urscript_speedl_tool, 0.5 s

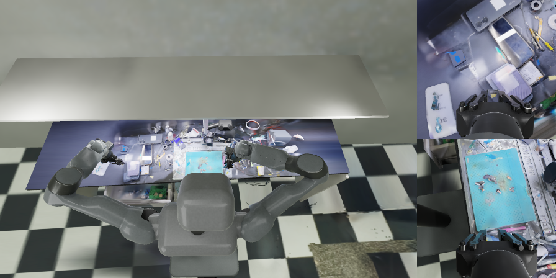R 98 1276 475, -28 96 4, 14 0 99, 26. L -577 1271 495, 10 98 15, 86 -1 -52, 23. Camera 1355, -1 88 47, 100 1 0

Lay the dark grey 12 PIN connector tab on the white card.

speedl(in_tool([0.152, -0.029, 0.096, 0.03, 0.00, -0.10]), a=5) # right
rq_move(179) # right
speedl(in_tool([-0.124, -0.205, 0.032, 0.02, 0.01, -0.02]), a=5) # left
rq_move(222) # left
